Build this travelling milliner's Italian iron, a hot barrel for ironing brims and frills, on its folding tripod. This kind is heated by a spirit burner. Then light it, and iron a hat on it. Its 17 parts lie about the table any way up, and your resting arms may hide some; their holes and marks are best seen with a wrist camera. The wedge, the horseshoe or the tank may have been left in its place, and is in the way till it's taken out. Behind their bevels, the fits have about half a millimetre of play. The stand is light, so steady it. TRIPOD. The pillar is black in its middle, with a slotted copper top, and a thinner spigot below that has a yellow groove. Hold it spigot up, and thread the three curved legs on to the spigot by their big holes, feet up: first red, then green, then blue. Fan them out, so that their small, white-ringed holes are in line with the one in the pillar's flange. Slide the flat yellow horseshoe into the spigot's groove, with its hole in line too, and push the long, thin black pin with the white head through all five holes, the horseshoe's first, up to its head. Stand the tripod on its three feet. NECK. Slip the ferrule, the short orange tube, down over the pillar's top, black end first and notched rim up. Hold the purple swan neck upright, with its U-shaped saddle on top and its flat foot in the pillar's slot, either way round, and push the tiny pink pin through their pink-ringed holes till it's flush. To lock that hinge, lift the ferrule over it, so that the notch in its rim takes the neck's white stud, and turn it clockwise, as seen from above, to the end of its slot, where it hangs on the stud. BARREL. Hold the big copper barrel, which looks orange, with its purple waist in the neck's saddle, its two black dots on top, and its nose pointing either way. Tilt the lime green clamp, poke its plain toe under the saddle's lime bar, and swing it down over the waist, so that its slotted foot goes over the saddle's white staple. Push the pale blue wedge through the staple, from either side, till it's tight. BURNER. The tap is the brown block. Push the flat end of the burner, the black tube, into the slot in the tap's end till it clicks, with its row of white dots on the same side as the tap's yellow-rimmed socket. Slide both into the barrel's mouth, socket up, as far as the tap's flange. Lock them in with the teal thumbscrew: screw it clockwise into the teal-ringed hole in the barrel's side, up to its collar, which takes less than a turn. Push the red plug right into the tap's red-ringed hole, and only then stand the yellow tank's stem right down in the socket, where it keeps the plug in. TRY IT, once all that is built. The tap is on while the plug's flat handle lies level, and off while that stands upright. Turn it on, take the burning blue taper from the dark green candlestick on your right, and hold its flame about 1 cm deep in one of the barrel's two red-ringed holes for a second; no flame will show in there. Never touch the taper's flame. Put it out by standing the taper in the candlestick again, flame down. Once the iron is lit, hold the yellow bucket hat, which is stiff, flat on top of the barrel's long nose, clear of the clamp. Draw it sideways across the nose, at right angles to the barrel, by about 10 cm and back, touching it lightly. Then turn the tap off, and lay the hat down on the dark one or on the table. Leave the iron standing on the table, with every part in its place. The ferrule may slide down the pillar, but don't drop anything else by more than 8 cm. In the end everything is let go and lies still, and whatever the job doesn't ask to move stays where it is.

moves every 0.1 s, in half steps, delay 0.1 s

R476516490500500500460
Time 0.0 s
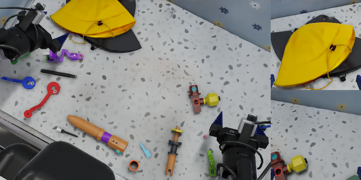C580 R583774279522558579597498475104e549746164 L440775358555558560573502431103e377761265

R454534480498498501460
R439544477497498504460
R463528487498500501472
R460528486499498503485
R451534479498498501495
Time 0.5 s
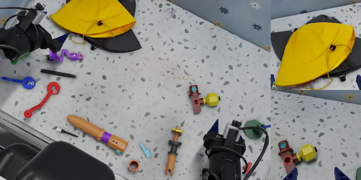C580 R574781275521559578597498476045e542749160 L440775358555558560573502431103e377761265

R441542476
R460526486
R460528486
R451534482498498501500
R439542477
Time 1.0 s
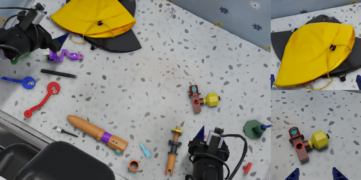C580 R562790270520560578597498476043e532752154 L440775358555558560573502431103e377761265

R462526485
R461528483499498503500
R452534481
R443540477497498504500
R459528484
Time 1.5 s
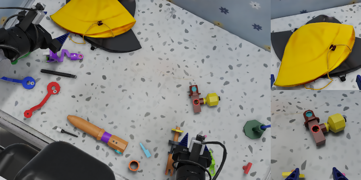C580 R550798265518561577598499478043e520753149 L440775358555558560573502431103e377761265

R468522488
R471522489
R471522489
R476516490498500501500
R481514490
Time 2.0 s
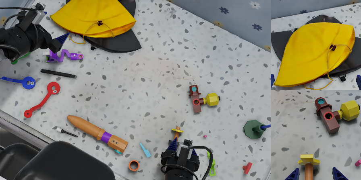C580 R542804262517561577598499478043e512753146 L440775358555558560573502431103e377761265

R484510493
R488510495
R488510495
R488510495
R488508495498500501500
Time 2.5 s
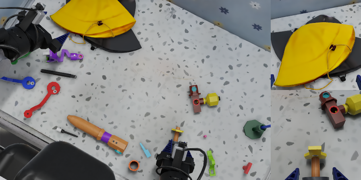C580 R539806261517562577598499478043e509752146 L440775358555558560573502431103e377761265

R491506496
R495504498
hold
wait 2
R508516518
R515530535
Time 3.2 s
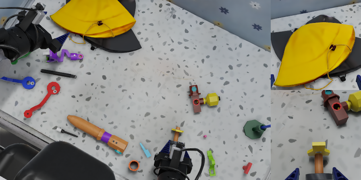C580 R538808261517562576598500478043e508753146 L440775358555558560573502431103e377761265

R514528538
R508518523
R506514519
R505514520
R503514521
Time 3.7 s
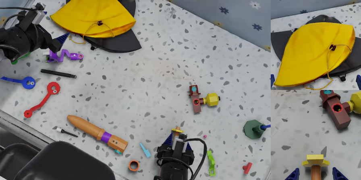C580 R541814267517562576598500478043e510758153 L440775358555558560573502431103e377761265

R503512517
R502508512
R502508512
R502508512
R502506512
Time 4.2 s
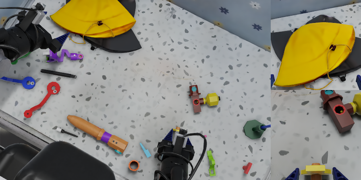C580 R541817271517562576598500478043e511760156 L440775358555558560573502431103e377761265

R501506511
R501504506498500501460
R501500502498500501460
R501498502500500500473
R501498502502500499482
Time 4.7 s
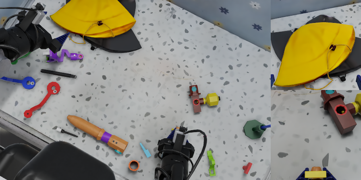C580 R542818272517563576598500479019e511761158 L440775358555558560573502431103e377761265

R501498502500500500482
R500500500500500500482
hold
hold
hold
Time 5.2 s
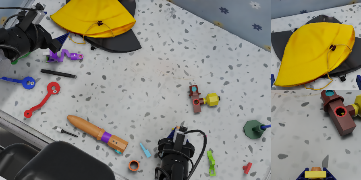C580 R542818273517562576598500479019e511761158 L440775358555558560573502431103e377761265

hold
R499488498
R498474497
R500464496
R501464497
R501464497
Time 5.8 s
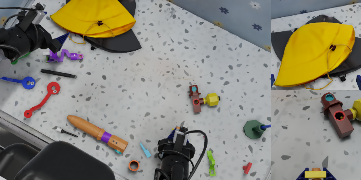C580 R541813272517563576598500479019e511761157 L440775358555558560573502431103e377761265

R501464497
R501480497
R502494499
hold
hold
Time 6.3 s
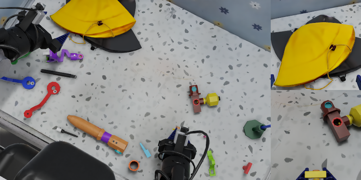C580 R541807271517562576598500479019e513760156 L440775358555558560573502431103e377761265

hold
Re527492494
Re556482489
R497498504e567478492
Re570474495
Re576470496
Re582464499
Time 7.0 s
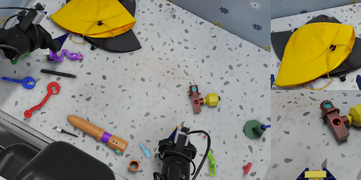C580 R541807272517563576598500478019e525755155 L440775358555558560573502431103e377761265

Re588458505
Re590454509
Re588452514
R503500496e587450520
R503500496e585448525
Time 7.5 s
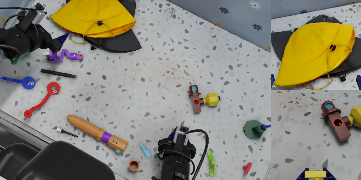C580 R541807272517563576598500479019e539749157 L440775358555558560573502431103e377761265

R504500495e582446532
R506500494e581442537
R508500493e577442544
R509500495e573442548
R509500495e555452540
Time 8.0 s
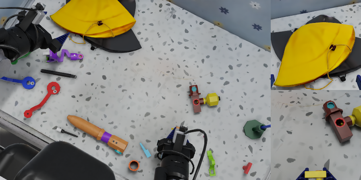C580 R540807272516563576598500479019e553740162 L440775358555558560573502431103e377761265

R510500494
R512500493
R511500496
R506500499
hold
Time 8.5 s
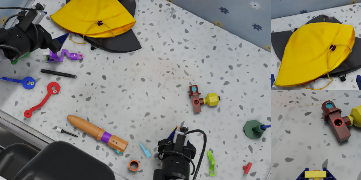C580 R541807272517563576598499479019e559736166 L440775358555558560573502431103e377761265

hold
hold
hold
hold
hold
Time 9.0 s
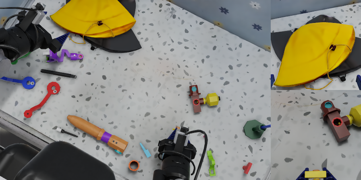C580 R541807271517563576598500479019e560734167 L440775358555558560573502431103e377761265

R514498497498512513490
R528496493495522524490
R536488498498526524490
R532488500499526526490
R525492500497524527490
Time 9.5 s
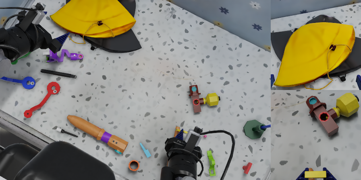C580 R547807270518568571592515463019e562731167 L440775358555558560573502431103e377761265

R523494501496524525490
R515496503497526527490
R510498506497526527490
R503502510494524526490
R497504511494524526490
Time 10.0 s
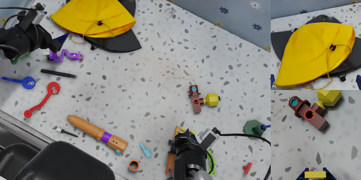C580 R550807269515577562571535439019e564728170 L440775358555558560573502431103e377761265

R487504514495524528490
R483508514495524528490
R478508517492524527490
R470508517491524528490
R463506521492524527490
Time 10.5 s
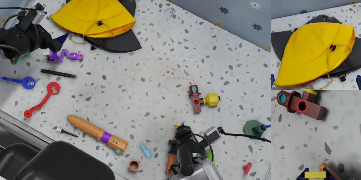C580 R546810272508583555547545424019e564732175 L440775358555558560573502431103e377761265

R458508519492524527490
R450510521491522528490
R447510523488522527490
R440510524488522527490
R433510524488522527490
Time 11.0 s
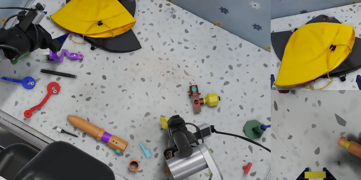C580 R533812277497589546517545413019e561740184 L440775358555558560573502431103e377761265

R459506512493512516490
R458504515492510514490
R441510517488516520490
R445506517492512518490
R450508512491510517490
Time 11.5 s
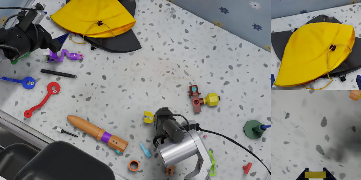C580 R519814281487591538496538408019e556748194 L440775358555558560573502431103e377761265

R439508518487512519490
R435508518489512518490
R436508518488512516490
R431510516487512517490
R428508520489510518490
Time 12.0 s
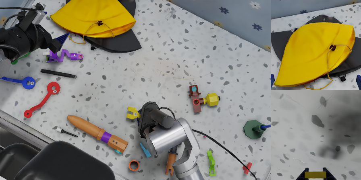C580 R504817285477592530480526406019e549754203 L440775358555558560573502431103e377761265

R456506511492506511490
R458506510492506509490
R440508516489510513490
R425508517488510516490
R453508510492506509490
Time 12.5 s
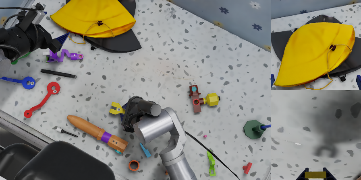C580 R488819289468591524470514406019e541758211 L440775358555558560573502431103e377761265

R456508511492506509490
R446510514489508513490
R441510513491506512490
R456510511493506508490
R472504507494504506490
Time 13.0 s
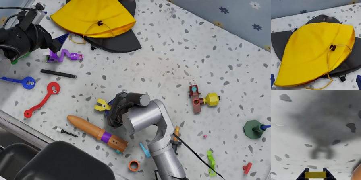C580 R475821292460590519463503407019e533760217 L440775358555558560573502431103e377761265

R487512505e502494512
R492520502e507494508
R497522499
R496516500
R494514501
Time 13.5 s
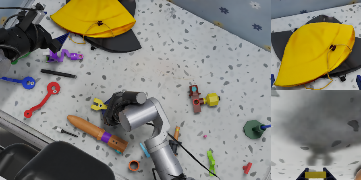C580 R473825293459590517462501408019e531760220 L440775358555558560573502431103e377761265

R494514501499500503490
R496514500e507494505
R496512500e510492506
R498508501
R497504499
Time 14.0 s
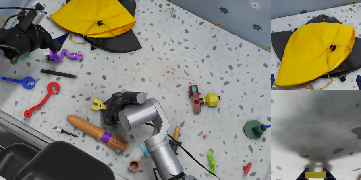C580 R472828293458589517462500408019e532759221 L440775358555558560573502431103e377761265

hold
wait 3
R497504502
R497508502
R498504501
hold
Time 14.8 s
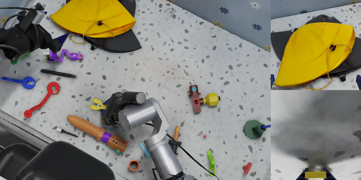C580 R471830293458589517462500408019e531759221 L440775358555558560573502431103e377761265

hold
hold
R500500500500500500522
R500500500500500500522
R500500500500500500517
hold
